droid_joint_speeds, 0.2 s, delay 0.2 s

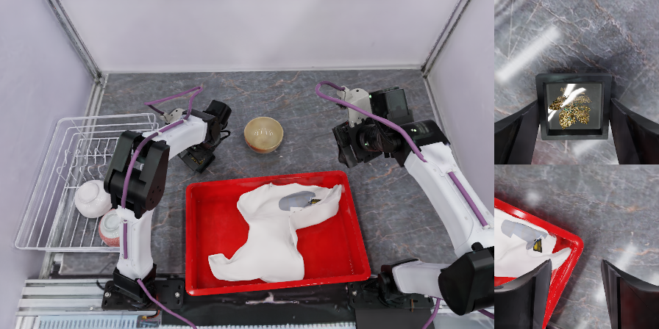R joints 13 74 69 -49 -9 -13, 299 -212 199, 52 30 -80, 50 -87 0, 56. L joints -24 120 83 -45 -33 -75, 399 195 21, 33 45 -83, 80 -60 -1, 69. Camera -152 15 957, 48 3 -87, 0 -100 -3

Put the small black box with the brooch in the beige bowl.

[0.00, 0.00, 0.00, 0.00, 0.00, 0.00, 0.34, 0.00, -0.31, 0.15, -0.07, 0.21, 0.73, 0.67]
